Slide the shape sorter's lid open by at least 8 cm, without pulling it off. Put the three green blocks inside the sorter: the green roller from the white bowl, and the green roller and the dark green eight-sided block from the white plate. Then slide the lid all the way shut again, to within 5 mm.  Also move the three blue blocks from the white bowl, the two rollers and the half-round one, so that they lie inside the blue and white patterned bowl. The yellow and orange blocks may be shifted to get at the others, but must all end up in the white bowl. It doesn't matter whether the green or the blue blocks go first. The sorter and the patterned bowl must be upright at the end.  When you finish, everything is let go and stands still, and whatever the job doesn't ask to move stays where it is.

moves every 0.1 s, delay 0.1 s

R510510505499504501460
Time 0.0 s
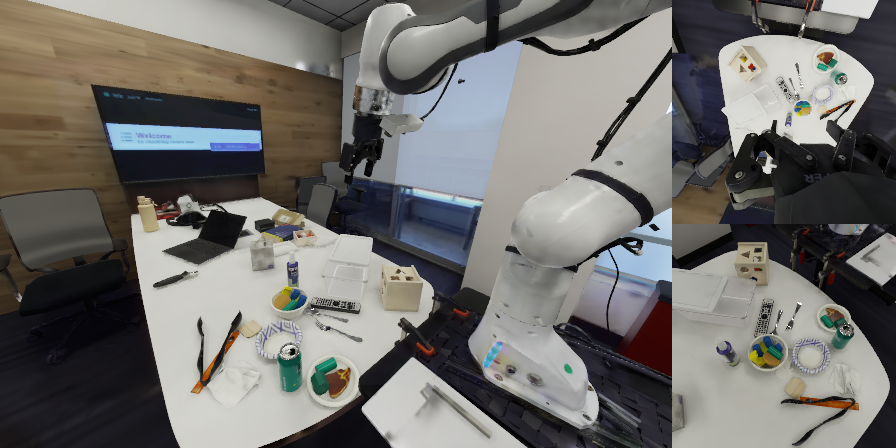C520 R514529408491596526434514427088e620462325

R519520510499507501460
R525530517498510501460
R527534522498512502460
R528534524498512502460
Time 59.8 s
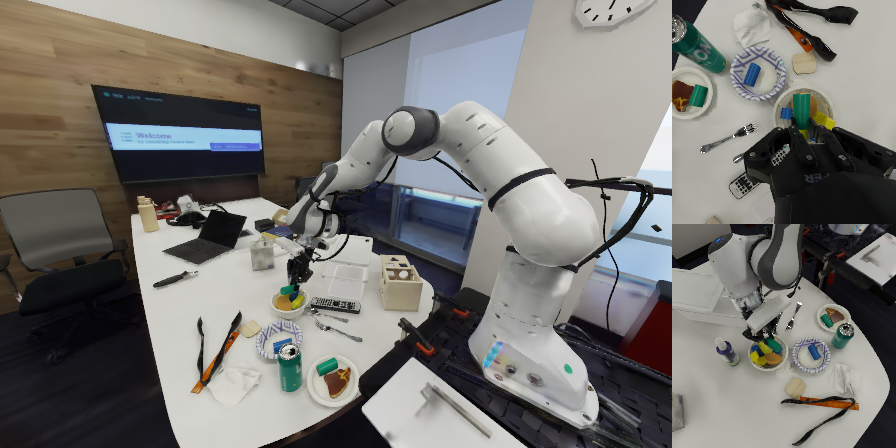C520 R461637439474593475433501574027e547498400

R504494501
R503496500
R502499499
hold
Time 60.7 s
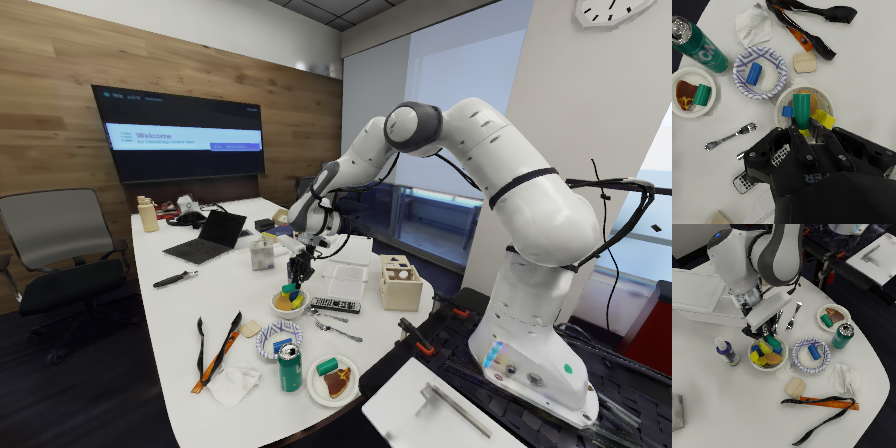C520 R463635439475594476433501574027e548496400

R499501501
R499501501
R498501501
R502487499499500499490
R506473497
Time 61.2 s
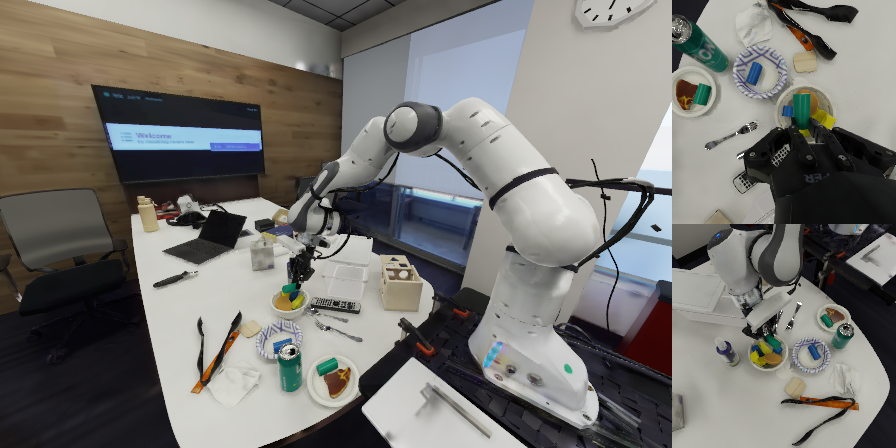C520 R463635439475594476433502574027e548496399

R513460499500503499490
R521452501501506499490
R535459502502511497490
R546469501502515496490
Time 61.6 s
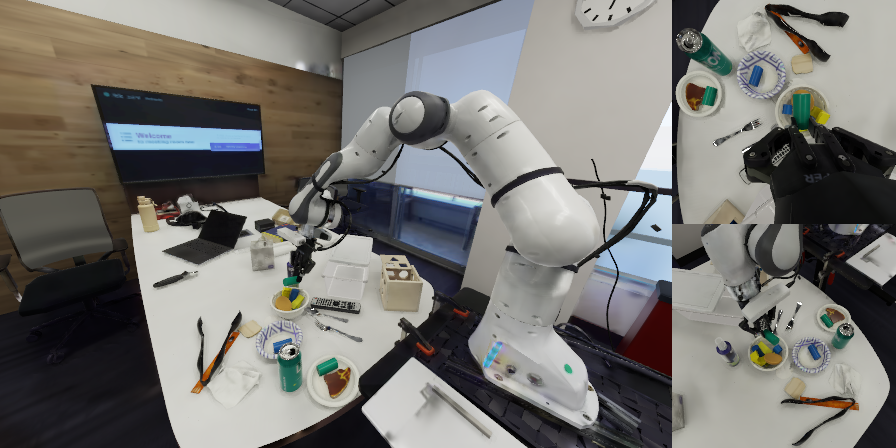C520 R466625441475594478437502577027e551489397

R552481501502517496490
R553489501503519496490
R551493502503519497490
R549494502503520497490
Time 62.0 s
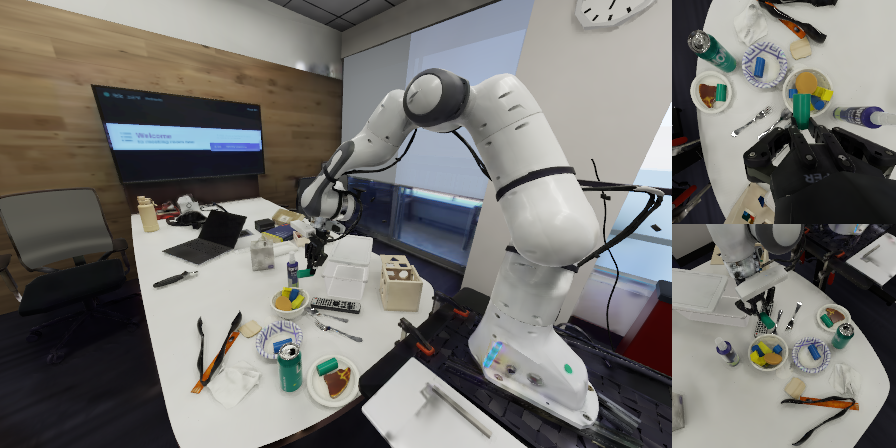C520 R481621443478596482451505587027e557481392

R547493503504520497490
R546492504504520497490
R546491504504520498490
R546491504504520498490
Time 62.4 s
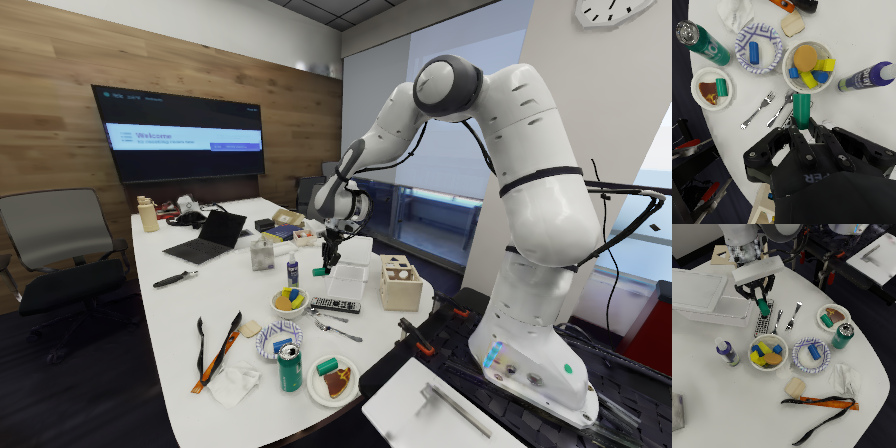C520 R494621445481597488467505594027e560476390

R546491504504519498490
R546491504504519497490
R545491504504519497490
R545492505505519497490
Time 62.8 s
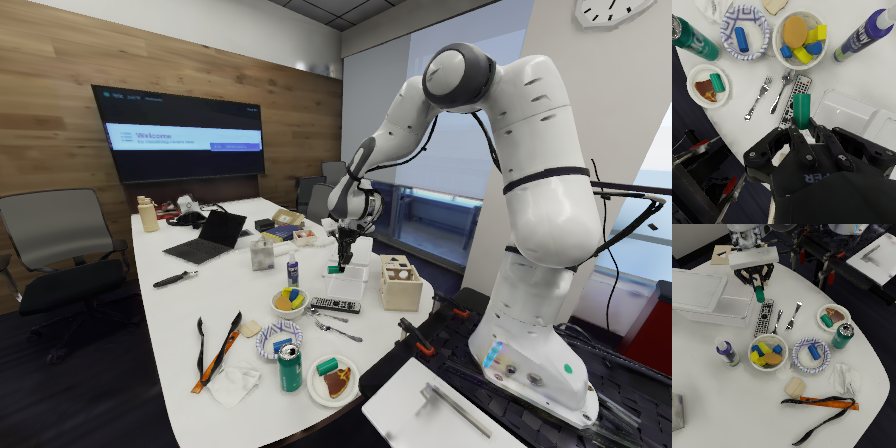C520 R508620447484598493486505599027e564472387

R545492505505519497490
R545492506505518497490
R545492506505518497490
R545492507505518497490
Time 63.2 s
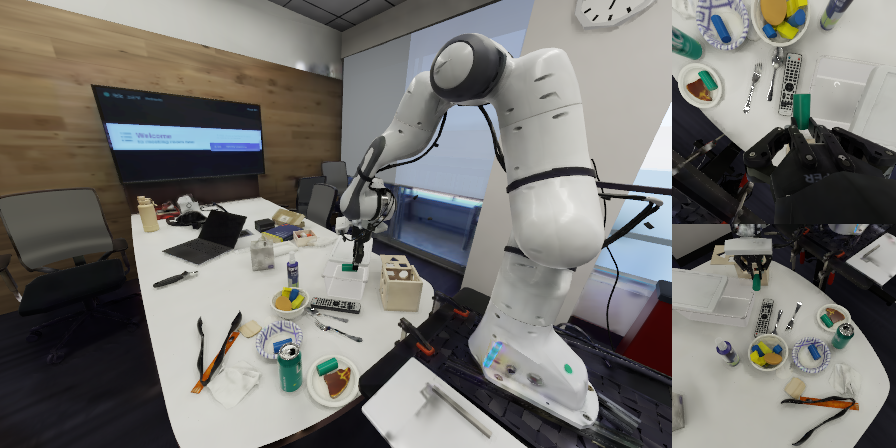C520 R522619450488599498506503600027e567469384

R544492507505518497490
R544492507505518497490
R543492507505517497490
R543493507505517497490
